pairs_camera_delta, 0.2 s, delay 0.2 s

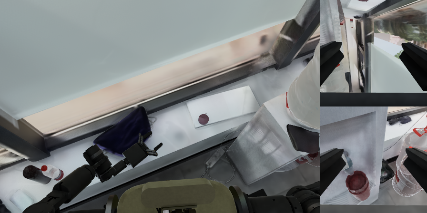R 854 208 1198, 6 -56 82, 100 5 -4, 76. L -18 173 1374, 76 -56 33, -65 -68 34, 76. Camera 1518, -2 -43 -90

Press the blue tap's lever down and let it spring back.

R: position x=+1 y=+1 z=+4 rotation rx=+0.1 ry=+0.2 rz=-0.1 grip=+2 | L: position x=-1 y=+1 z=+2 rotation rx=-0.2 ry=-0.2 rz=+0.0 grip=+1
